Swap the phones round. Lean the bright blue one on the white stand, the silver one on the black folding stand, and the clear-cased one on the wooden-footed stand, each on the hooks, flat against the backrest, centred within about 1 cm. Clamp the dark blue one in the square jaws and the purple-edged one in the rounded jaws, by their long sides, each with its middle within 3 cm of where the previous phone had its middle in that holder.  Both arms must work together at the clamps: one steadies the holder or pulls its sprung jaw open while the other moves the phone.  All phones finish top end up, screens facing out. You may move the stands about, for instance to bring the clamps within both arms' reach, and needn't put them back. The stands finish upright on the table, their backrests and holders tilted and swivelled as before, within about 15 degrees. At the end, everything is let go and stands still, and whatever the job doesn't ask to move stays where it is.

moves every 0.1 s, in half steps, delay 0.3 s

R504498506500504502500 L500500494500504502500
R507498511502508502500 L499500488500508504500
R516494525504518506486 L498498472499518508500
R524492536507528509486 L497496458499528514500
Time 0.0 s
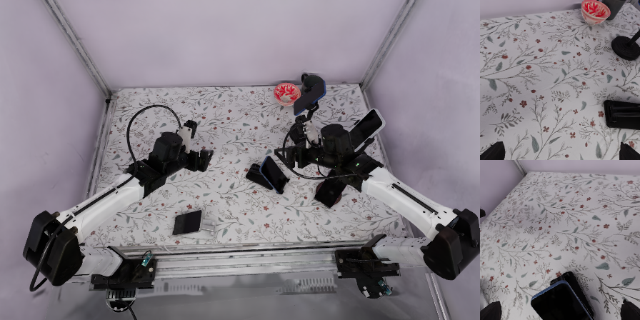C562 R537685365433553553573535558095 L470694368543559568589483458094

R532482554513540515477 L496492438499542516500
R539472567517548519486 L495486425501550518500
R545464575521554522478 L494490417501556520500
R547458577522556524487 L492496411498558522500
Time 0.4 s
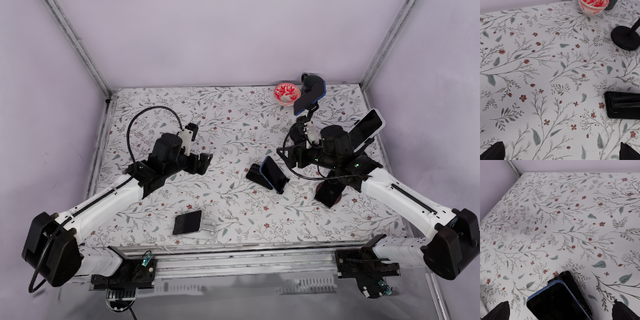C562 R538687367436553556576536554079 L469695365544562564587487453094

R551460578524558524484 L493504407496560522500
R553466576522558524492 L491508403494562522500
R559470574522560526494 L489508401497562520500
R563470571524560526500 L487508399497564518500
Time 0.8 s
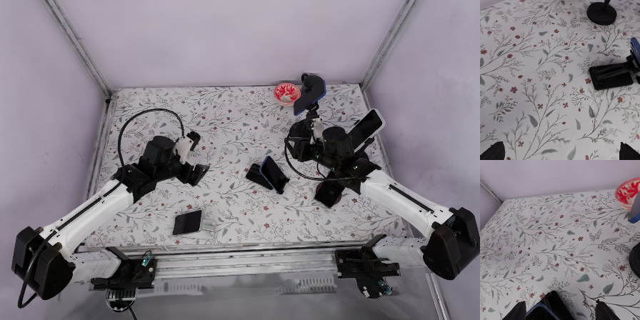C562 R543685375447546571584538538054 L468693354552567553575494434094

R567468567526560526500 L487508397497564518500
R568468565526558526500 L485512395495564516500
R566466561526554526500 L483516395495564516500
R562466555524550526500 L484516393495566514500
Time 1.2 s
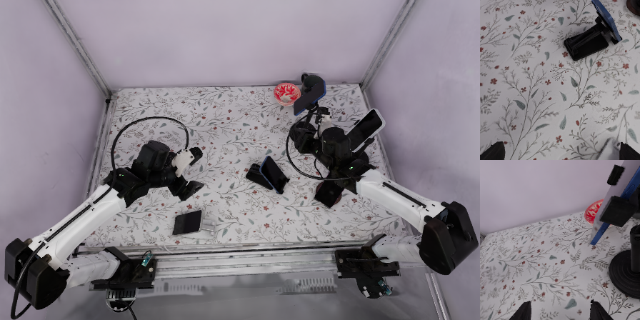C562 R549685382461538584588542522047 L467694343556572539559499419094

R545468537521538520500 L490510417497550510500
R534470526517528515500 L490512421497548508500
R525474518513520513500 L489512427495544508500
R521478516511518511500 L489512427496544506500
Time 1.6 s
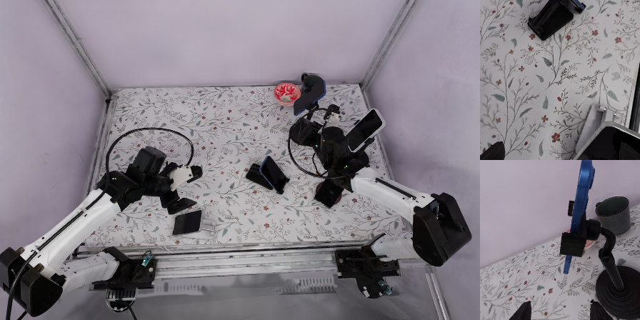C562 R557684391479529594588548505047 L464696331558578523535502406094

R517482513509514509500 L494508439496534504500
R515484511508512507500 L496506444496530502500
R511482509508508507500 L498504448496528502500
R511482509508508505500 L495502452494526500500
